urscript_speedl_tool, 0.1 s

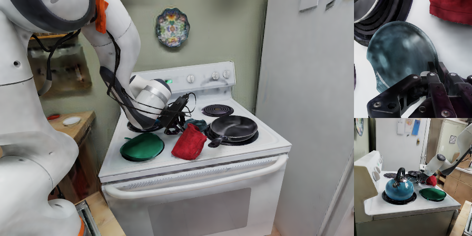R -5 422 730, 53 81 26, -62 58 -53, 10. Camera 443, -4 43 90, 100 9 0

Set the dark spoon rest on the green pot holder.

speedl(in_tool([-0.007, -0.051, -0.083, 0.00, 0.00, 0.00]), a=5)
rq_move(255)
